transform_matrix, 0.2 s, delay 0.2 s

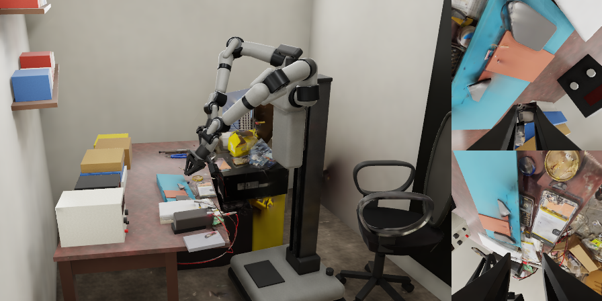R 382 -58 165, 46 36 -81, -87 0 -49, 29. L 507 113 128, 59 -12 -80, 71 55 44, 16. Camera 925 1694 822, -33 -88 -34, -94 35 0
right matrix: 0.171 -0.874 0.455 0.382 -0.933 0.005 0.359 -0.058 -0.316 -0.486 -0.815 0.165; gripper: 0.029
left matrix: -0.390 0.711 0.586 0.507 0.828 0.549 -0.115 0.113 -0.404 0.440 -0.802 0.128; gripper: 0.016

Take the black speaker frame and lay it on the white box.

right matrix: 0.170 -0.874 0.456 0.382 -0.933 0.006 0.359 -0.058 -0.316 -0.487 -0.814 0.164; gripper: 0.030
left matrix: -0.878 0.152 0.454 0.546 0.233 0.964 0.128 0.318 -0.418 0.218 -0.882 0.115; gripper: 0.000
